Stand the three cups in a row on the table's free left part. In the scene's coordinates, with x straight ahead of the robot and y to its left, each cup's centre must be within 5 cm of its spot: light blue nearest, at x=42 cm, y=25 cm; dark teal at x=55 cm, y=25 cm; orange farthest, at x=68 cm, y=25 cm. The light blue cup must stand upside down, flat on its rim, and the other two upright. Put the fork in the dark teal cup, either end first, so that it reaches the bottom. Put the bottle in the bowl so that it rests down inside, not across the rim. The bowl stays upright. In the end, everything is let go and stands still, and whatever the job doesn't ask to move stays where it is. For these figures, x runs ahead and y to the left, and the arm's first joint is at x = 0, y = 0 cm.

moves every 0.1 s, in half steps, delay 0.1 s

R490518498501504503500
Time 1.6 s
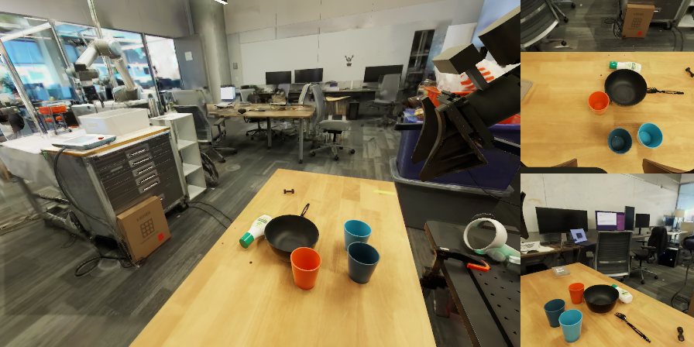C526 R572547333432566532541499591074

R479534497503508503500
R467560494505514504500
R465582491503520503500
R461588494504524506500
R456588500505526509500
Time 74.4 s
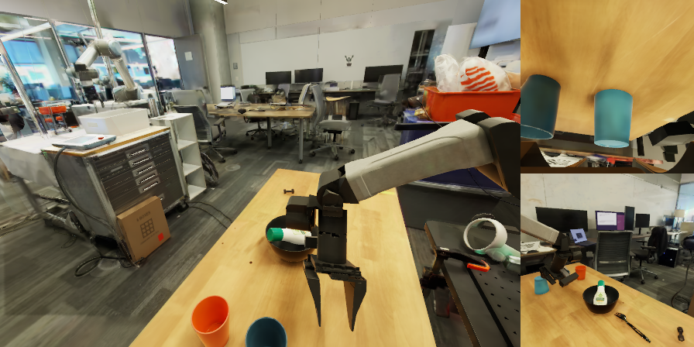C526 R531604303488585448599505485053

R541490601553510499488
R536484603554510502488
R527480608555508504488
R522480610555508504488
R523482611555508504500
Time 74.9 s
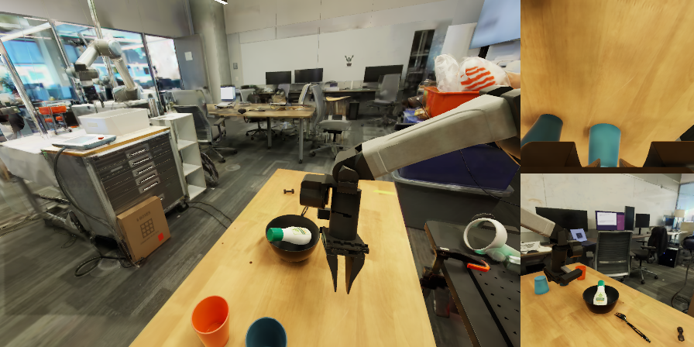C526 R539605320489596474598506481025

R525484612556510503494
R525484612556510503500
R520480614555510504500
R517478615557510505500
R515478616557510505500
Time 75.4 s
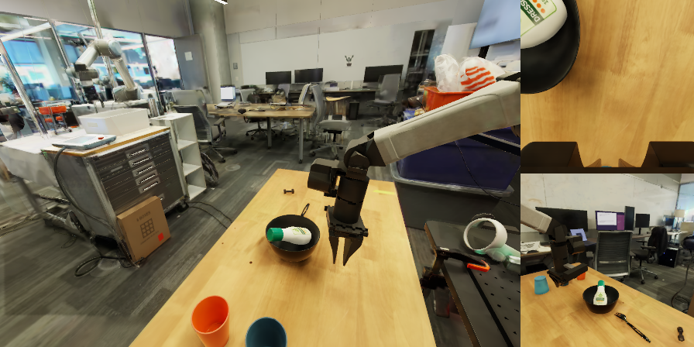C526 R544606337490599502597511477019

R513476615557510505500
R512476617555510504500
R511474619555510504500
R509472620557510505500
R509478618556510503500
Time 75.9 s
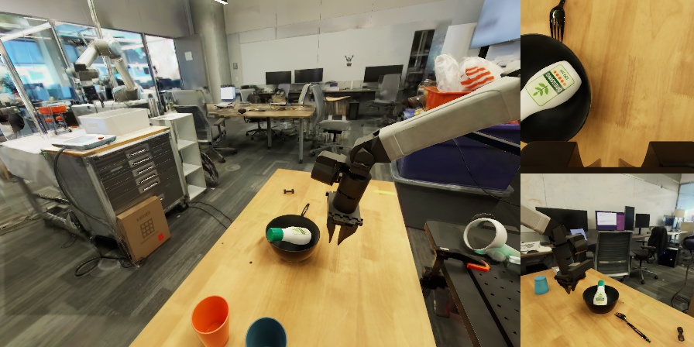C526 R546608356491595529596516476019

R508484615554510502500
R505480587542508503500
R510498583539508500500
R514516583539508495500
R513520569533506495500
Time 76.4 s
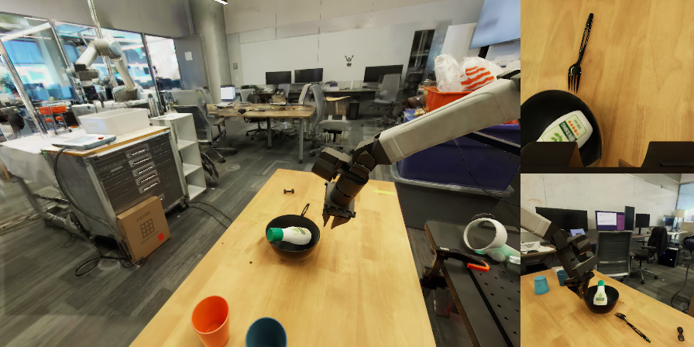C526 R547608372493584553594523476019

R513522580536508494500
R514518587538510493500
R510512601544510495500
R507506608547512497500
R502502610538510499500
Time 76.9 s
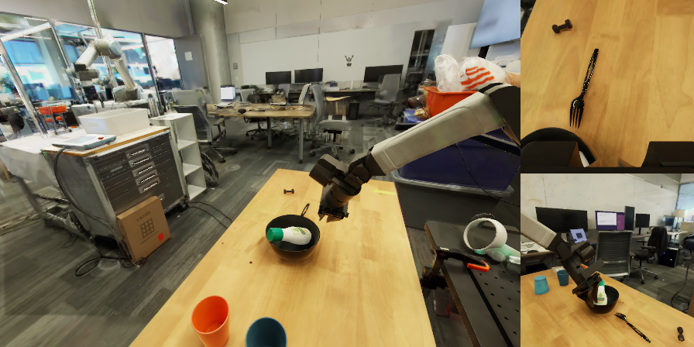C526 R548613385497574568594524477019

R497500612527506499500
R490494613517504501500
R486490612514502502500
R486496601510502502500
R485508583
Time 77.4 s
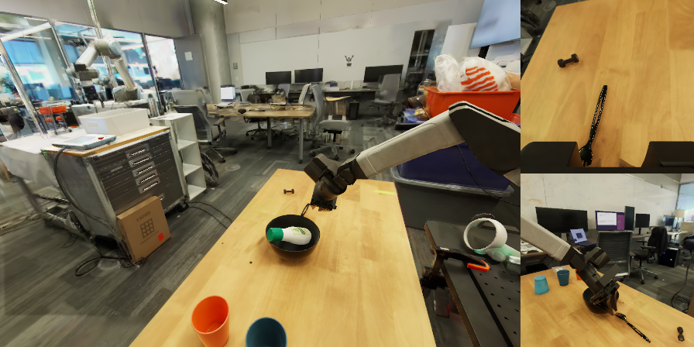C526 R546615406499565576593528476019

R492514553
R495524535496496494500
R496526524495496491500
R492524527496498494500
R498522523496498494500
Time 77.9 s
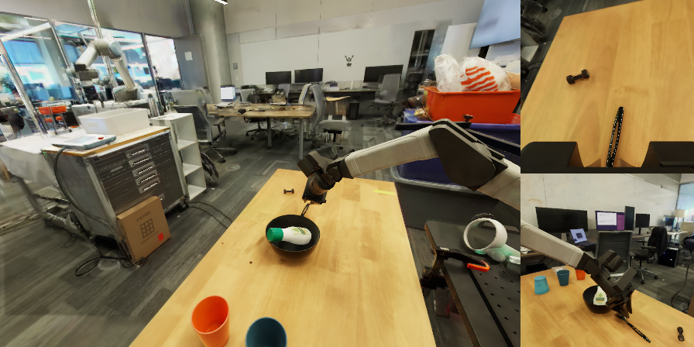C526 R541617416498564577593530478019

R506518516496500494500
R509518508496500494500
R505518504498500495500
R502520501
R499520502
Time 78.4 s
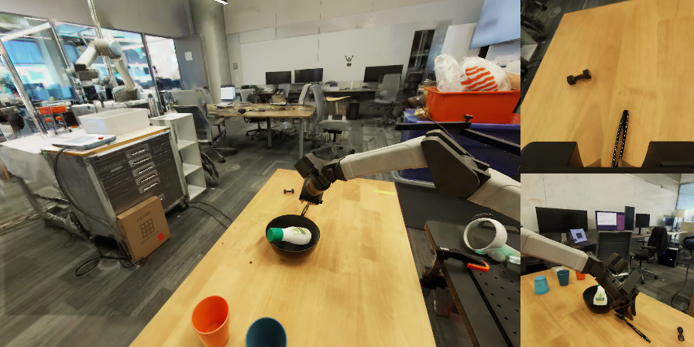C526 R540620419498564576593529478019

R498522499
R496518500
R501512498
R503506499
R505502498
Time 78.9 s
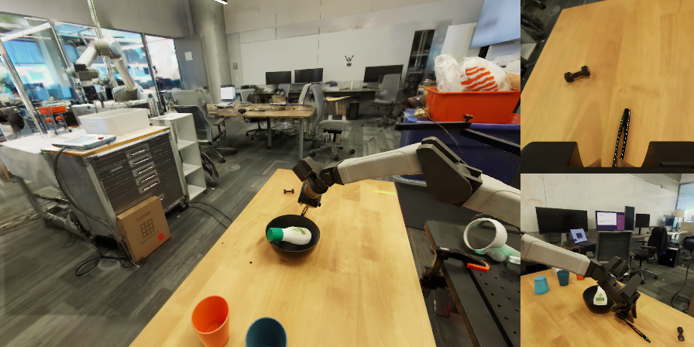C526 R539623419499565576593528478019

R504500500
R504500500
R504500500
hold
hold
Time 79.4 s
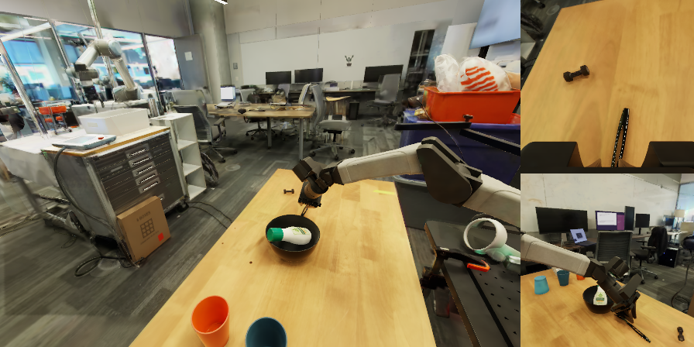C526 R540623419499565576593528477019

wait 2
R496508494
R491516485
R489528480
R485534474
R483534473
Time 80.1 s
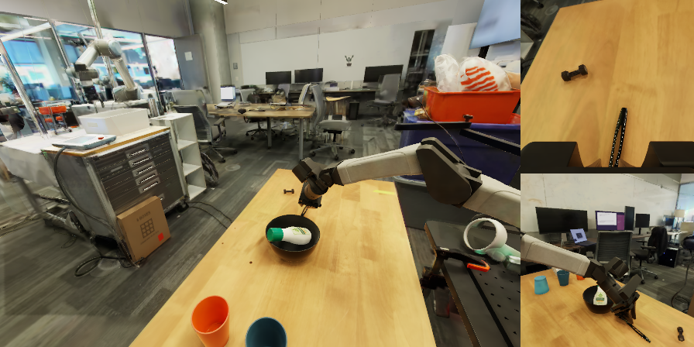C526 R539624418500565576594526477019

R485536474
R487532479
R492530483
R491528485
R492524488
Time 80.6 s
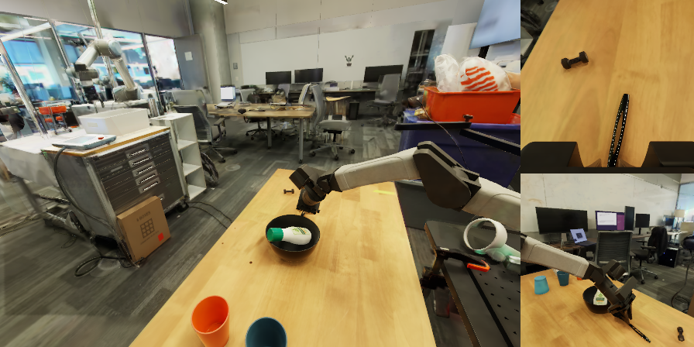C526 R538628415500565576594525478019

R491524485
R489524484
R489522484
R490520487
R493518490
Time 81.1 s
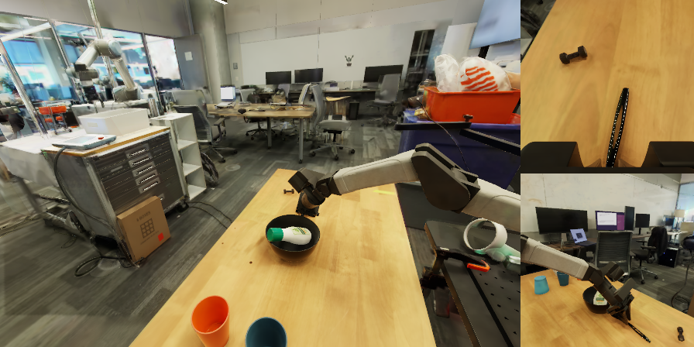C526 R537630413500565576594525478019

R497516492
R496514494
R496514494
R496512494
R497512492
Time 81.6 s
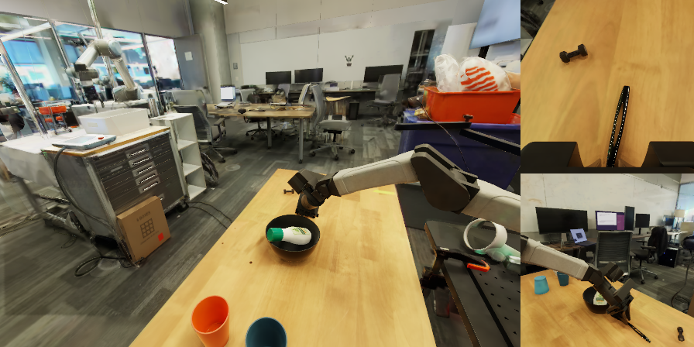C526 R536631413500565576594526477019

R497510492
R498510495
R498510495495498502500
R498510495495498502500
R498508495
R500508496
R500508496
R498508495
R500508496
R500508496
R500508496
R498508495495498502492
R500508496496498500492
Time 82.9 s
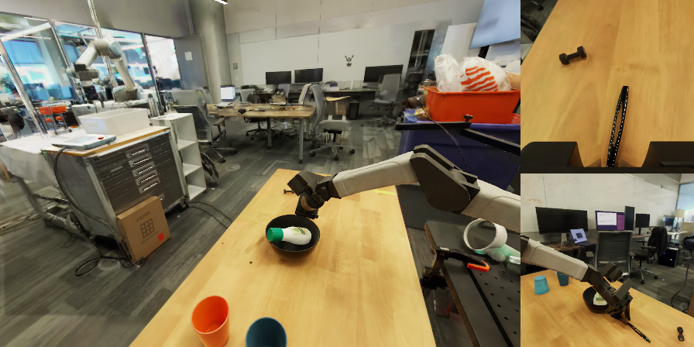C526 R536631413501563577593527476013

R498508495495498502489
R503506497496498498491
R503506497497498497492
R503506497497498497492
R503506497497498497495
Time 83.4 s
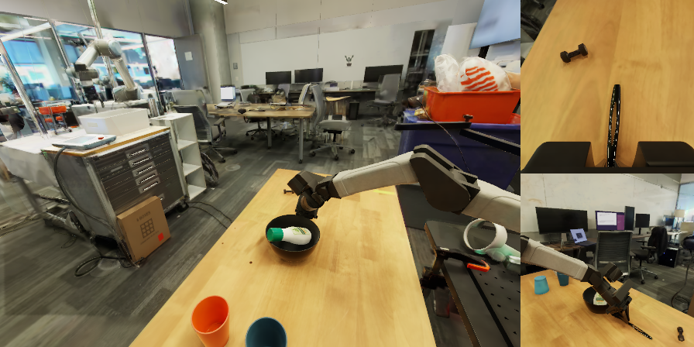C526 R536631413500564577593528476008

R505506498
R496470509502500501492
R489434521505500504492
R494420528505500502492
R500408535508502501492
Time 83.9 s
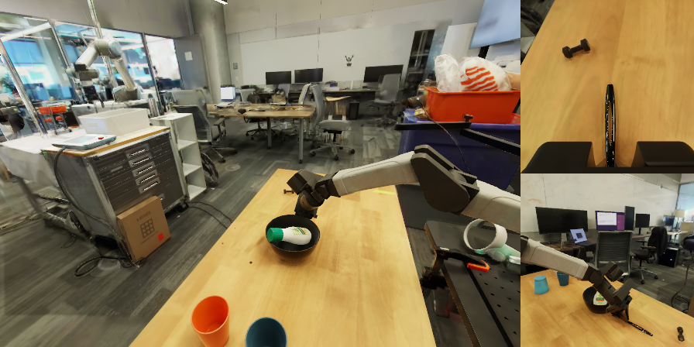C526 R534629412497567574593528478007

R510422533509504500492
R519440530508506497492
R526454526507506494492
R517452527510506498492
R507446529513506501492
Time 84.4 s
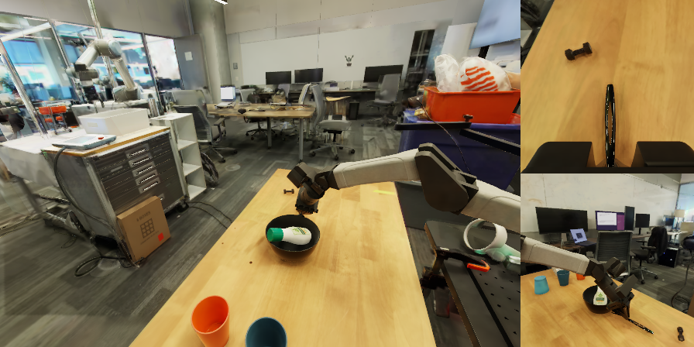C526 R536627412499570572595524478007

R501442529514506502492
R500442530516506503492
R497440531515506505492
R497442531517506505492
R497444531515506505492
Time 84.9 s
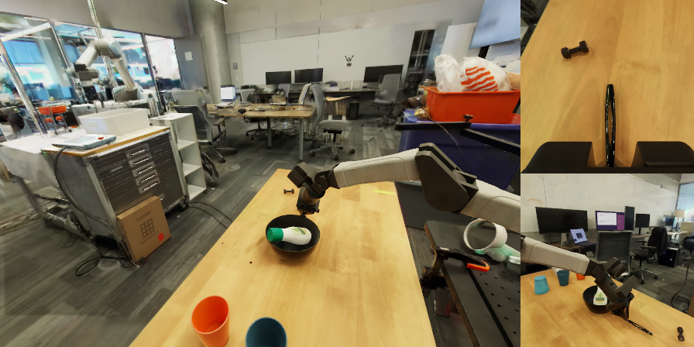C526 R536627412499570571595523478007

R499448528515506505492
R496452524513504506492
R495462515508504506492
R494470508505502504492
R494478504
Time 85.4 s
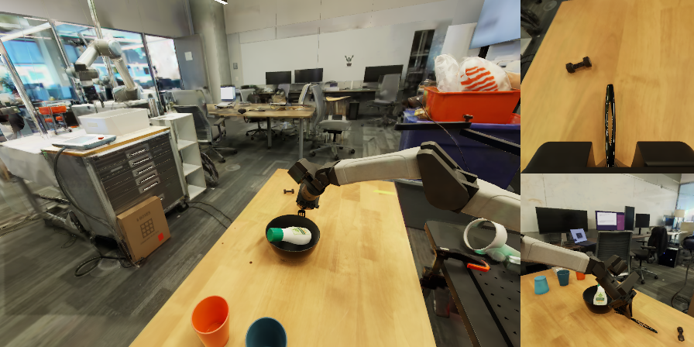C526 R537622416501566575594525477007

R493486501
R496494498
hold
R500504496
R500506496
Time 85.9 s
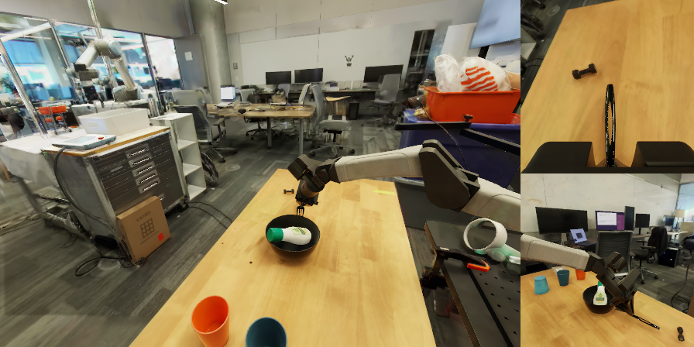C526 R536620416500565576594527477007

R500506496
R500508496
R502512495
R502512495
R502512495
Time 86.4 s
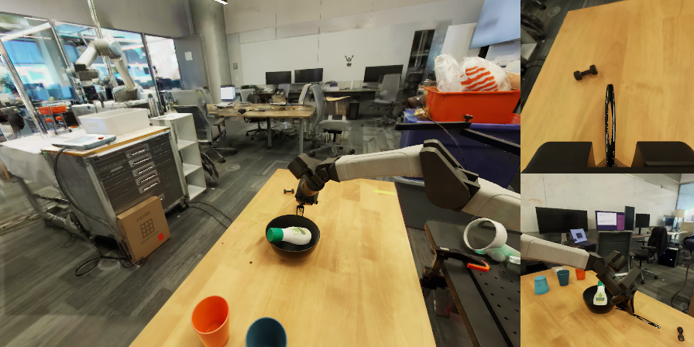C526 R536619417500565576594527477007

R502512496
R500510496
R500510496
R503460503498498504492
R508412512498498510492
R515384496496496514492
R521364483495496517492
